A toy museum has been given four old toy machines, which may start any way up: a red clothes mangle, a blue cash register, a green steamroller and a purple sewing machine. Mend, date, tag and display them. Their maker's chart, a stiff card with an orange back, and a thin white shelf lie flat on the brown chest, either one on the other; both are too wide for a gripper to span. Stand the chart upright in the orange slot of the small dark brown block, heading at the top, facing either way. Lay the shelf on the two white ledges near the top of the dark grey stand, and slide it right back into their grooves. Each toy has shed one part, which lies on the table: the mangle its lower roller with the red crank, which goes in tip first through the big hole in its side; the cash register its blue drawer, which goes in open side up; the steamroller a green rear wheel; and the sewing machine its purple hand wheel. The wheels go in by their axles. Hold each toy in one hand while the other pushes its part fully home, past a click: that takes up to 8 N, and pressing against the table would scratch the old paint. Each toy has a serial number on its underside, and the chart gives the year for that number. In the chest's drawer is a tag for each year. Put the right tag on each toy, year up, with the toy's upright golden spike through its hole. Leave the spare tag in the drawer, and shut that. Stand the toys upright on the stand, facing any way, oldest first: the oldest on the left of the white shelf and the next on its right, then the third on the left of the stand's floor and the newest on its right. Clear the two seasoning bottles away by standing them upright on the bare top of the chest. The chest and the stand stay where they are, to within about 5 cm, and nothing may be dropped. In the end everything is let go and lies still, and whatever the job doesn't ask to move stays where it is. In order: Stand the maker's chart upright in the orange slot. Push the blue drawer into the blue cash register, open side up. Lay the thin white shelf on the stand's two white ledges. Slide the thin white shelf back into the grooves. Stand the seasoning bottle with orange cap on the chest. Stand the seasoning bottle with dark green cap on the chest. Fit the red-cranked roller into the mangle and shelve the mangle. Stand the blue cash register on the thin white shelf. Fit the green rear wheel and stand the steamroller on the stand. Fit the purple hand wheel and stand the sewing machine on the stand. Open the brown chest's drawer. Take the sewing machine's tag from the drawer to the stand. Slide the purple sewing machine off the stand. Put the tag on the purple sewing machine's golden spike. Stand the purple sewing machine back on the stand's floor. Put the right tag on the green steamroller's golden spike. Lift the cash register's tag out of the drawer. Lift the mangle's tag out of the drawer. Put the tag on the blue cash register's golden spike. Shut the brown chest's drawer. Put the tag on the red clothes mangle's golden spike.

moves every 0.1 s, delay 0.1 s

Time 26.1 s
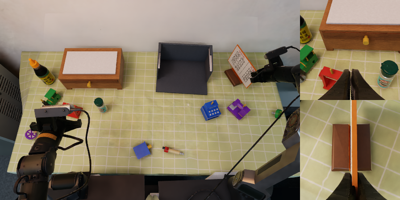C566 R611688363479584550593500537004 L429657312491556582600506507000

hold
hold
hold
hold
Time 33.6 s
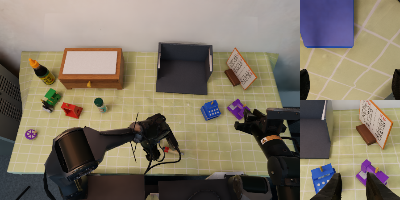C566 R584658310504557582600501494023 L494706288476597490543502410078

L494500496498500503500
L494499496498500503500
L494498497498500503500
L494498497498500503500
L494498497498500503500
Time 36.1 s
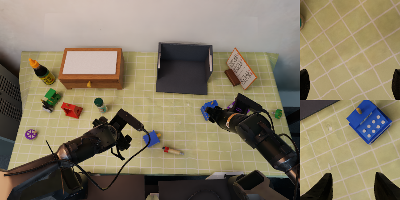C566 R559675310491591540586527457039 L467682299496595531581522445078

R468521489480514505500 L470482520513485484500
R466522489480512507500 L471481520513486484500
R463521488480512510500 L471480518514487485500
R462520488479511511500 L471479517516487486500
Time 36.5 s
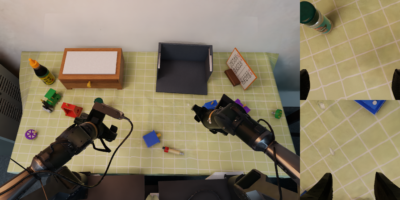C566 R549683308491597522577521440039 L456676305504590544592513464078

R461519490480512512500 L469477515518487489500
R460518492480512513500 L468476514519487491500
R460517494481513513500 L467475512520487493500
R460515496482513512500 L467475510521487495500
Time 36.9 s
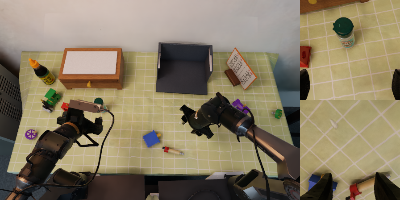C566 R537691305481598502567514427039 L445670309506580559598506481078

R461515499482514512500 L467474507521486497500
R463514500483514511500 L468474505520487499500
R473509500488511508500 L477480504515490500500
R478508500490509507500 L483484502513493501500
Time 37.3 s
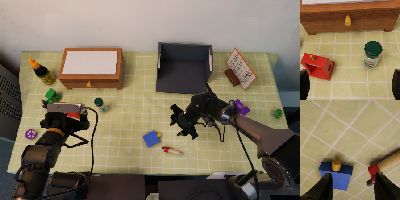C566 R525697304469594487554506416039 L435662311498567574600505498078

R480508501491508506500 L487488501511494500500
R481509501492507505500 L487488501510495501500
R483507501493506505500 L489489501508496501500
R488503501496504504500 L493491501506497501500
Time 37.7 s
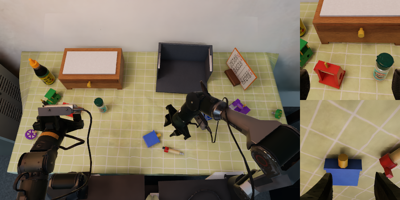C566 R520701304463591482547501412039 L430659311493560579600505505078

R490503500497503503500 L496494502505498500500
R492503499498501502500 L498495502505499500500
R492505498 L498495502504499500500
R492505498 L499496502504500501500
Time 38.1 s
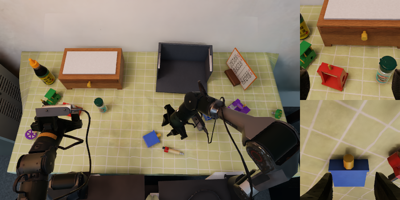C566 R518703305461590482544500410039 L429658311492559580600505506078

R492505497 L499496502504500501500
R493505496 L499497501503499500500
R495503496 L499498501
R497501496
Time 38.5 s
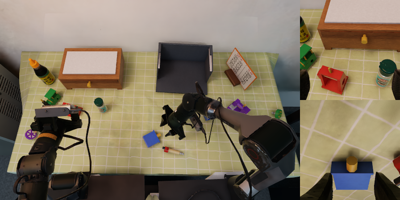C566 R516705305461590482544501410040 L429657311492557582600505507078

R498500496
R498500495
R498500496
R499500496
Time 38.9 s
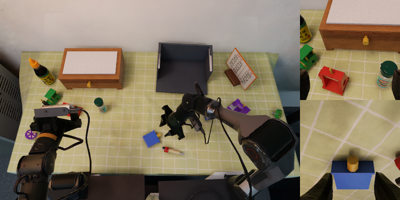C566 R515705305460590482543501410040 L429657312491556582600505507078

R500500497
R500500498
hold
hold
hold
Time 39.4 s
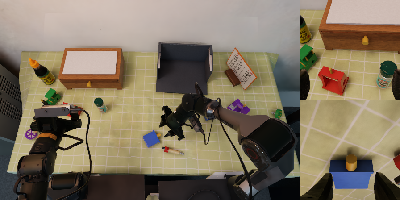C566 R515705304460590481543501410040 L429657312491556582600505507078

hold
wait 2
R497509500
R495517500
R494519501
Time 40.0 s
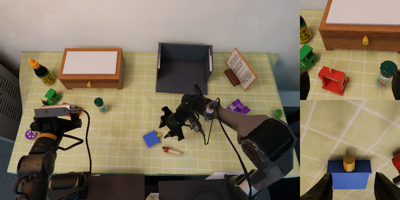C566 R515707303460589480544499410040 L429657312491556582600505507078

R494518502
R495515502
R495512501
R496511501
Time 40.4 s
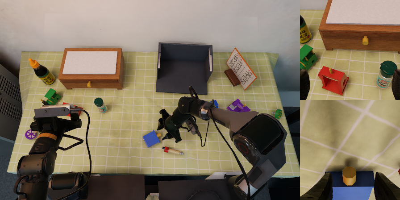C566 R513712303460589479544499410040 L429657312491556582600505507078

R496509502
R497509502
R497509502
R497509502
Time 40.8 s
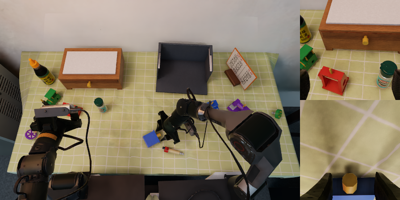C566 R512715302460589479544499410040 L429657312491556582600505507078

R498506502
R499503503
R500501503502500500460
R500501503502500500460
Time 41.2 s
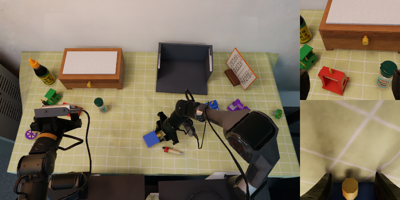C566 R511717302460589479544499410032 L429657312491556582600505507078

R500501503502500500475
R500501503502500500487
R500501503501500500487
R500501502501500500487
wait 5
R500488501
R500475501
R492467501505497504490
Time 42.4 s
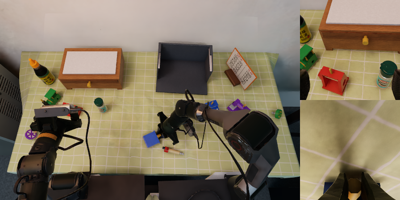C566 R511716302460590480545500410014 L429657312491556582600505507078

R484463500509493508490
R478468498513490510490
R475474499516488511490
R474478500518489512490
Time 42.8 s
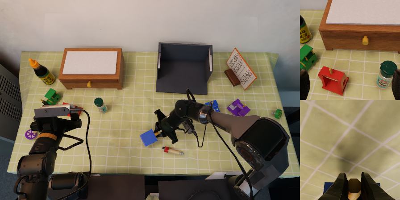C566 R507708302456589486551512415014 L429657312491556582600505507078

R476480500519489512490
R478480499519489511490
R479479499519489510490
R481478499520490509490
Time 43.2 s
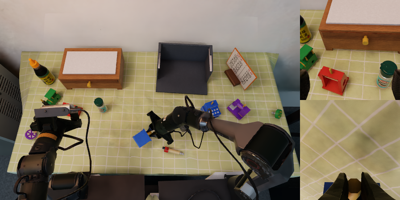C566 R500704303448585498559534427014 L429657312491556582600505507078

R483478500520490508490
R485478500521491507490
R487478500522491505490
R490479500522491504490
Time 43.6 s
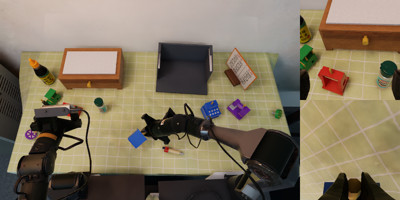C566 R494700303442581510564553445014 L429657312491556582600505507078

R492478500522492503490
R494478501523492502490
R495478501523492502490
R495479502524492501490
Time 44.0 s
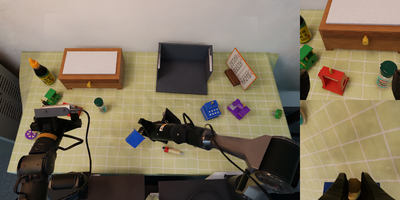C566 R492695303439576524567565465014 L429657312491556582600505507078

R494480503524492500490
R492482504524492498490
R490484505524492497490
R490488506523494496490
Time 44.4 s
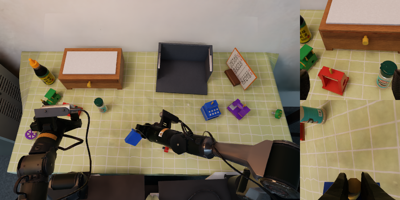C566 R490691304438570537572569490014 L429657312491556582600505507078

R490491506522495495490
R492496506522495492490
R494497506521496491490
R496497506521497490490
